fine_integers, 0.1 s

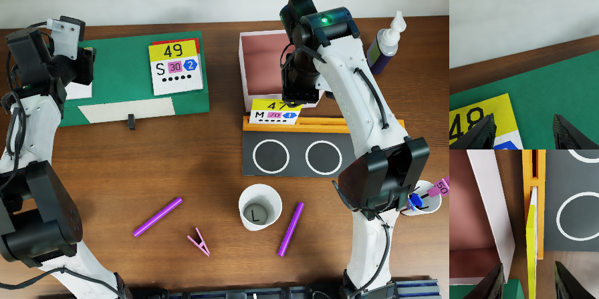R 423 -138 170, 8 2 -100, -99 9 -8, 35. L 547 326 183, 82 -17 -55, -23 -97 -5, 41. Camera 26 38 897, 35 -2 -93, -4 -100 1
42334,-13787,17021,-20685,22683,-676,3465,54738,32626,18268,26859,-3467,14550,4096

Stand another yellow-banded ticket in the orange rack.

42334,-13788,17022,-20685,22683,-677,3576,57139,35529,17499,27918,-1654,13887,4226
